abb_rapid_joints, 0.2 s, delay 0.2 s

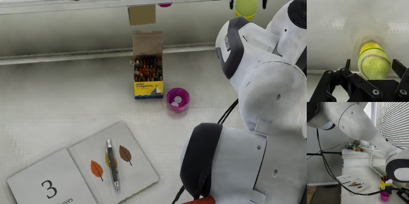R joints -28 45 2 -86 13 147 -36, 707 -332 44, 31 0 -95, -1 100 0, 88. Camera 8 50 1149, 49 -7 -87, -14 -99 0
MoveAbsJ [-27.8,44.8,1.5,-86.1,12.7,147.1,-35.9], vmax, fine, tool0;
g_MoveTo 87.6;

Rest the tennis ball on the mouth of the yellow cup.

MoveAbsJ [-28.6,35.8,1.6,-93.2,12.9,145.1,-36.3], vmax, fine, tool0;
g_MoveTo 87.2;
